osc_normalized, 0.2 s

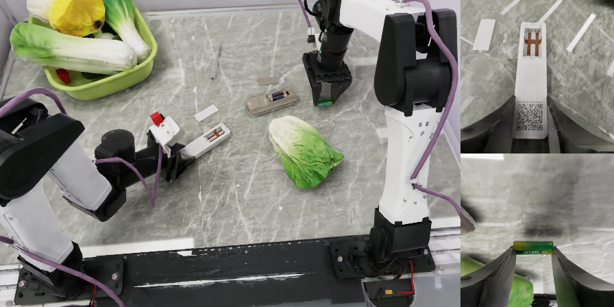R 395 -268 29, -3 0 -100, 6 -100 -1, 43. L 264 77 23, 55 -79 -29, -82 -57 0, 35. Camera -130 9 715, 48 -4 -87, -8 -100 0

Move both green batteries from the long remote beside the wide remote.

[-0.001, -0.001, -0.030, 0.004, 0.016, 0.001, 0.24, 0.000, 0.000, 0.000, 0.000, 0.000, 0.000, 0.54]
